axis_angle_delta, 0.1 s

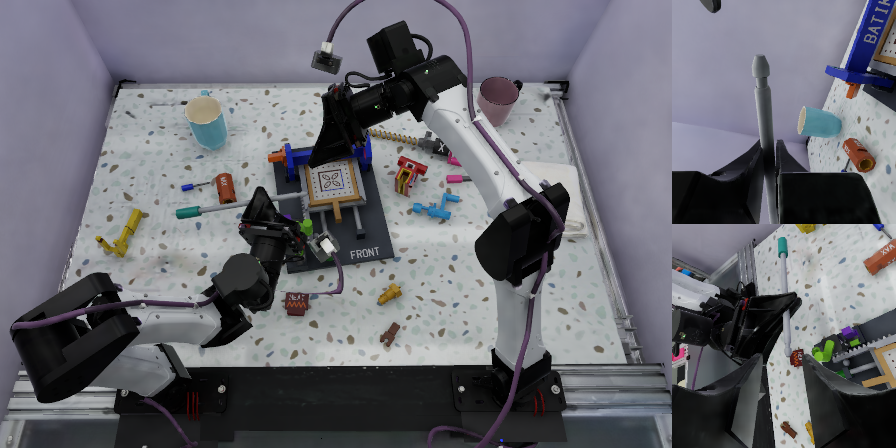R 326 43 285, -16 91 -39, 79 -13 -60, 39. L 296 132 206, 98 -20 8, 3 -22 -98, 9. Camera -168 10 949, 48 0 -88, -1 -100 0

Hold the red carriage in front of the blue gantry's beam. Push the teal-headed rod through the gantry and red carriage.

right position: -0.7 1.1 -2.4; rotation: -0.25 0.93 0.27 3.8; gripper: 4.0
left position: 0.0 0.0 0.0; rotation: -0.91 0.40 -0.12 0.1; gripper: 0.0
